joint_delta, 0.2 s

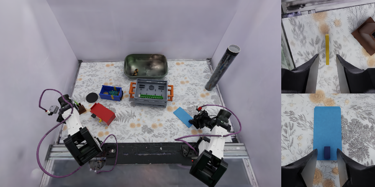R joints -35 43 21 -44 -54 -60, 183 -286 69, 65 53 -54, 63 -78 0, 40. L joints 35 66 42 -42 -24 -41, 163 481 83, 7 55 -83, 99 -13 -1, 34. Camera -196 38 975, 54 1 -84, 0 -100 -1

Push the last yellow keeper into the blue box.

R500500500500500500501 L506516461553505503500
